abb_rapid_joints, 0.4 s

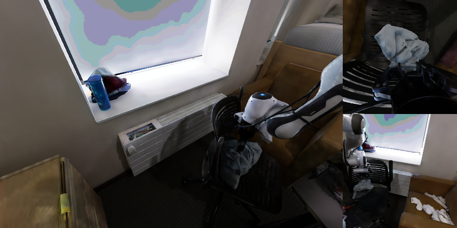R joints 29 46 14 -111 -20 151 6, 413 406 -86, -6 -4 -100, -75 66 2, 56. Camera 25 890 570, 74 -15 -66, -18 -98 2
MoveAbsJ [29.3,46.4,13.6,-110.6,-19.6,151.0,6.4], vmax, fine, tool0;
g_MoveTo 55.7;

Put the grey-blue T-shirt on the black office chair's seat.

MoveAbsJ [28.3,49.5,10.2,-114.4,-22.0,159.6,6.7], vmax, fine, tool0;
g_MoveTo 15.2;
